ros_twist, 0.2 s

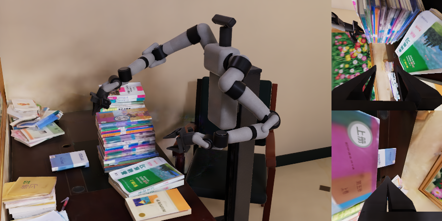R 623 -143 285, 47 -5 -88, 88 2 47, 0. L 351 172 217, 73 -61 -31, -25 19 -95, 50. Camera 922 1696 967, -33 -88 -34, -94 35 0

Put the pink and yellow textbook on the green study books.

right_twist: {linear: {x: 0.023, y: 0.005, z: -0.043}, angular: {x: 0.00, y: 0.00, z: 0.03}}
right_gripper: {position: 0.000}
left_twist: {linear: {x: -0.049, y: -0.107, z: -0.032}, angular: {x: -0.10, y: -0.15, z: -0.21}}
left_gripper: {position: 0.050}
